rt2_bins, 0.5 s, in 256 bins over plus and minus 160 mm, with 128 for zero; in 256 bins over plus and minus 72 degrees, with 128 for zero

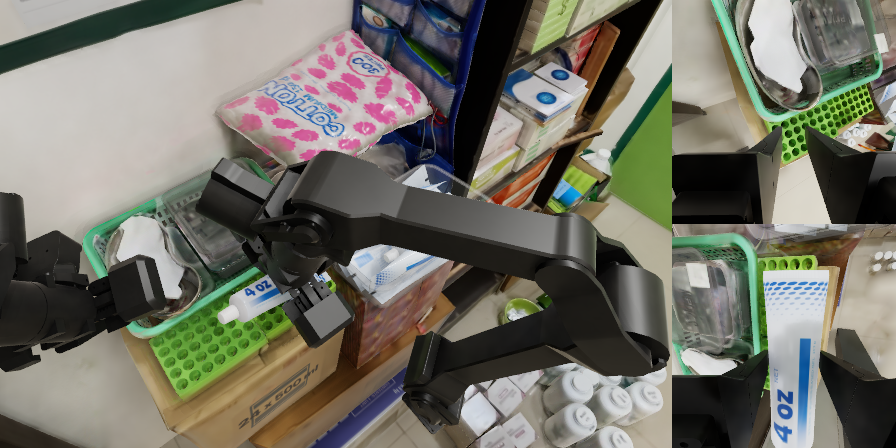R 215 -128 149, 35 5 -94, -94 0 -35, 41. L 293 50 161, 24 -40 -89, -36 -88 30, 21. Camera -60 -5 657, 48 -38 -79, -62 -78 0

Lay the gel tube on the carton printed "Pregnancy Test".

0 124 111 143 132 118 137 255 128 128 128 128 128 128 189
